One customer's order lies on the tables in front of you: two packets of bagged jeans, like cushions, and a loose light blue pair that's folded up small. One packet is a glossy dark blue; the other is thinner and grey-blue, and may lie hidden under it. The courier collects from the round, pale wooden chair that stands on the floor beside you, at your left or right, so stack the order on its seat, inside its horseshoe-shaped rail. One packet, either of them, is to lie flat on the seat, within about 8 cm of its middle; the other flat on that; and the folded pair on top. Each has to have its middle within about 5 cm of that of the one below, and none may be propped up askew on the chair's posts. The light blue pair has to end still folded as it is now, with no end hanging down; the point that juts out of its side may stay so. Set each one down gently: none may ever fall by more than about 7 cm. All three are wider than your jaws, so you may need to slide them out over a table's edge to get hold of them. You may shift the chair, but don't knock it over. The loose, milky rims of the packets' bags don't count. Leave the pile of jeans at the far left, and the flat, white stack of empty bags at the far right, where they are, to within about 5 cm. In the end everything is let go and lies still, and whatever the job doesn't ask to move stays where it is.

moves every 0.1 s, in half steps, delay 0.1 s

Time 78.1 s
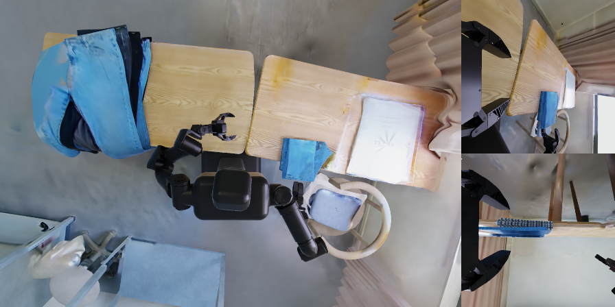C598 R602892161509517598501402517094e594796097 L511868239580559507508500400095e408861185

R505500556e498518500
R503500542504500499460
R502498528504500499460
R500500514500500500460
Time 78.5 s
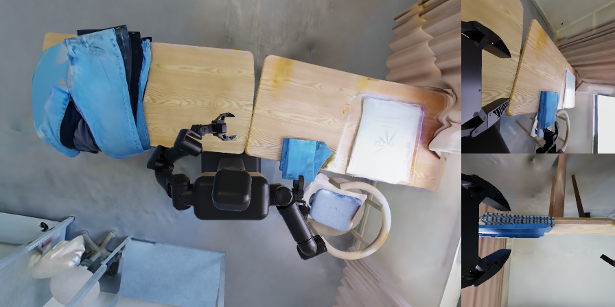C598 R603892172510514598501401514082e594799097 L511868239580559507508500400095e408861185

R499498506500500500460
R501496504502500500460
R500496502502500500460
R500496502502500500460
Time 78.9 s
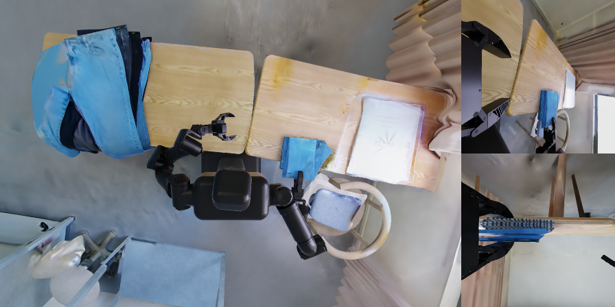C598 R603892173510515598501401515049e594799097 L511868239580559507508500400095e408861185

R500496502502500500460
R500492502
R500488502
R501470494
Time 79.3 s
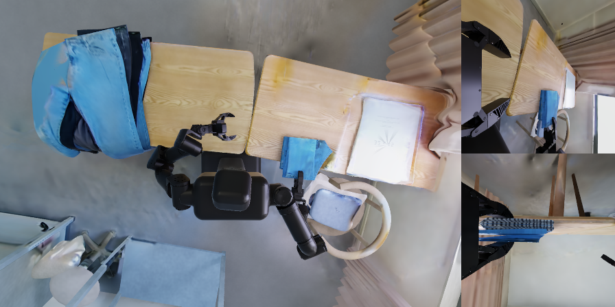C598 R603892173510514598501401514048e594798097 L511868239580559507508500400095e408861185

R504456485
R511444452
R517438426
R521440412
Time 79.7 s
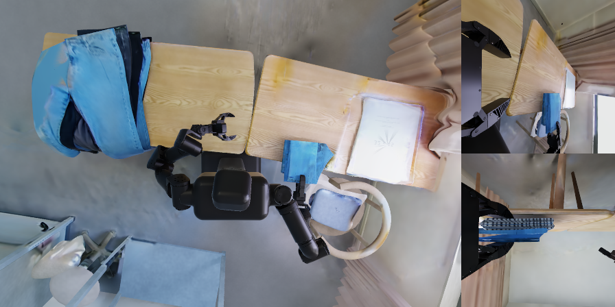C598 R604882167510513599501401513047e594790097 L511868239580559507508500400095e408861185

R521442412
R512466447
R505492483e485490494
R500498502e487500494
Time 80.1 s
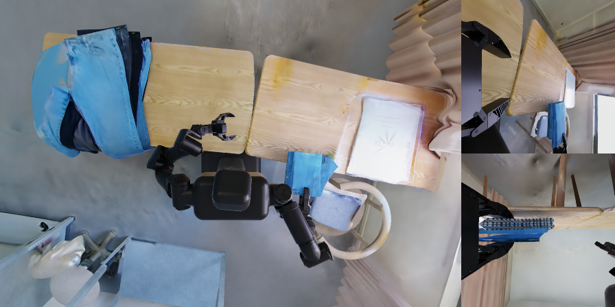C598 R607873153510514598501401514046e593780098 L511868239580559507508500400095e408861185

hold
hold
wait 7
R509494480498516500490
R518492461496532501490
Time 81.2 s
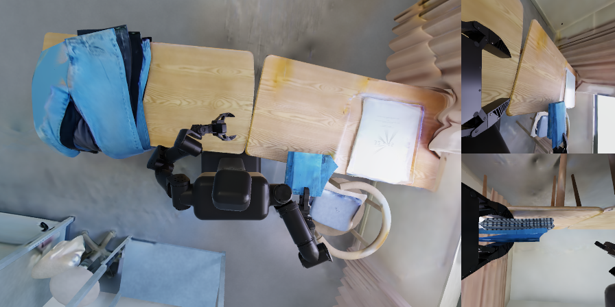C598 R607873154510514599501401514046e592780098 L511868239580559507508500400095e408861185

R517494451494536501490
R515494453496536503490
R515494455496536503490
R516496457496536503490
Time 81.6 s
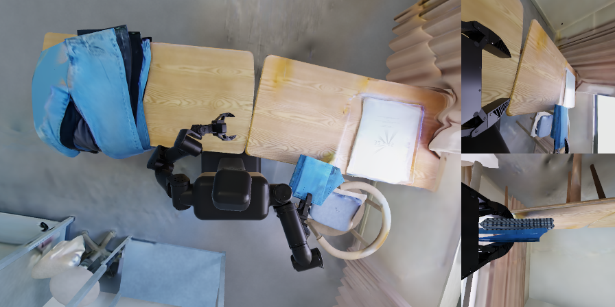C598 R612871144537516591506401515046e581777094 L511868239580559507508500400095e408861185

R516498461496538503490
R516500463496538503490
R517500467498536502490e496488503
R517500469499536504490e511488506
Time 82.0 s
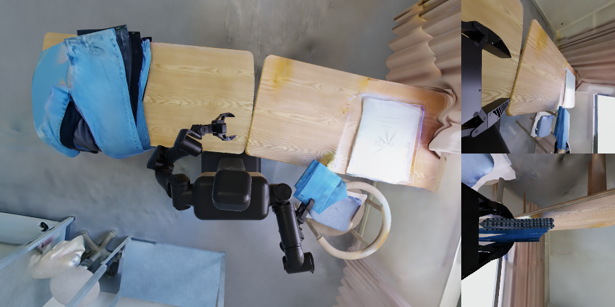C598 R616870137558518579511402514046e572775093 L511868239580559507508500400095e408861185

R512504474499534506490
R513504470499536504490
R517502469498536502490e500492502
R518502471499536504490e515492506
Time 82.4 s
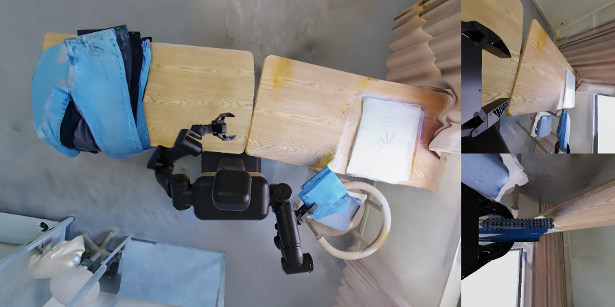C598 R621870129580519557516402510046e570773093 L511868239580559507508500400095e408861185

R515502477499534506490
R514502473499536504490
R518500471498536502490e506498501
R520500475498534502490e521500503
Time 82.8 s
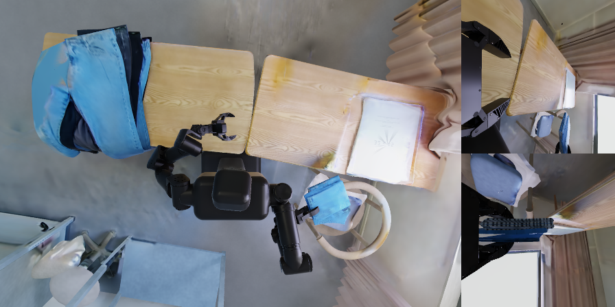C598 R625871123592522533521403506046e569772093 L511868239580559507508500400095e408861185

R517502481499532504490
R518500475498534502490
R521498477500536502490e504508497
R521498477500536502490e514512498
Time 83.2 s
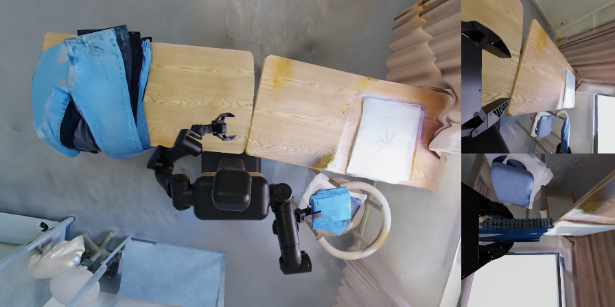C598 R629871116597525506525403501046e568773092 L511868239580559507508500400095e408861185

R522498486500528502490
R518496485500524500490
R516496487500520500490e510514498
R509498494500510500490e527504504
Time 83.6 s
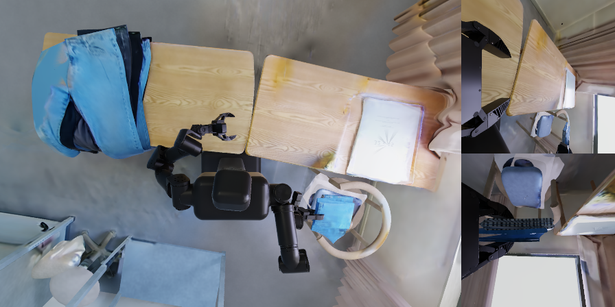C598 R632871111595527484526404495046e568776091 L511868239580559507508500400095e408861185

R512498498498506498490
R508500489498512500490
R511496490500512500490
R513496490500512500490e516508501
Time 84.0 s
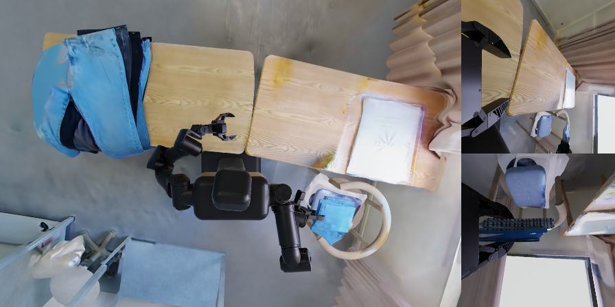C598 R633872110593528477527404493046e570778091 L511868239580559507508500400095e408861185

R513498490500514500490e520510501
R512496496498506498490
R506496499
hold
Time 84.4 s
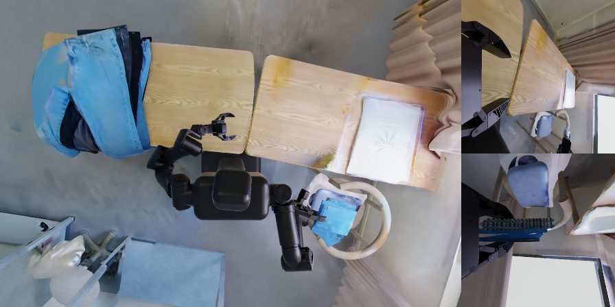C598 R635871108591528469526404491046e572780091 L511868239580559507508500400095e408861185

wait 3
R519514493500500502490
R537528488
R545534489503500504490
R545534489503500506490e540512508
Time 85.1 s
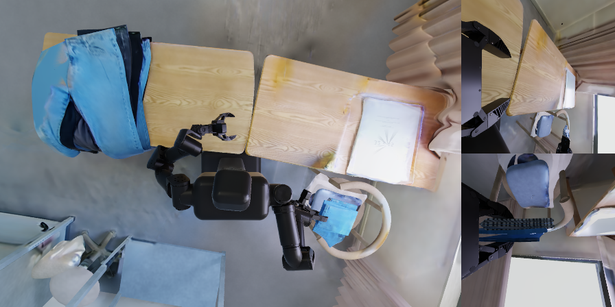C598 R639875107590529469528404491046e575782091 L511868239580559507508500400095e408861185

R545532487501500504490e544510509
R545532487501500504490
R543536487503500506490
R545534487503500504490
